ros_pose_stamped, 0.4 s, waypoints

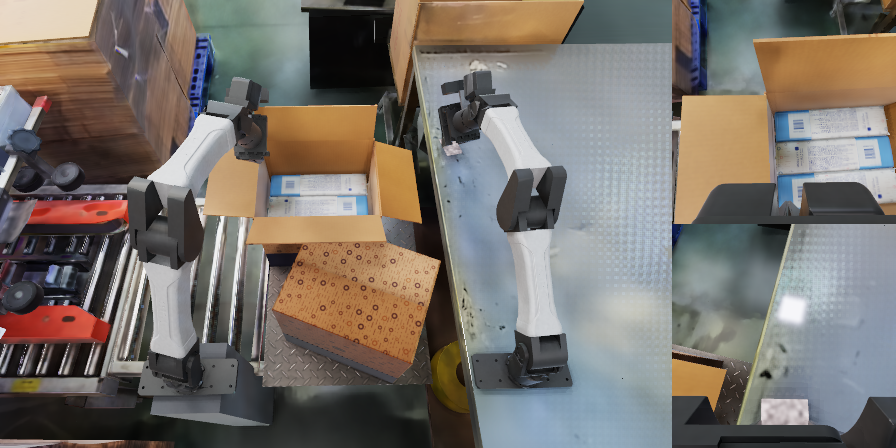R 600 -292 349, 53 12 -84, 22 -97 0, 43. L 491 224 421, 50 -5 -86, -5 -100 4, 0. Camera -122 46 1212, 48 -1 -88, -2 -100 0
right_pose: {position: {x: 0.5998, y: -0.2922, z: 0.3485}, orientation: {x: -0.953, y: -0.108, z: -0.282, w: 0.032}}
right_gripper: {position: 0.0428}
left_pose: {position: {x: 0.4914, y: 0.2241, z: 0.4212}, orientation: {x: 0.965, y: -0.018, z: 0.259, w: 0.024}}
left_gripper: {position: 0.0000}

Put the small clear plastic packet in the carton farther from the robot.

right_pose: {position: {x: 0.5815, y: -0.2350, z: 0.3858}, orientation: {x: -0.950, y: -0.108, z: -0.291, w: 0.030}}
right_gripper: {position: 0.0382}
left_pose: {position: {x: 0.4912, y: 0.2239, z: 0.4215}, orientation: {x: 0.966, y: -0.021, z: 0.258, w: 0.025}}
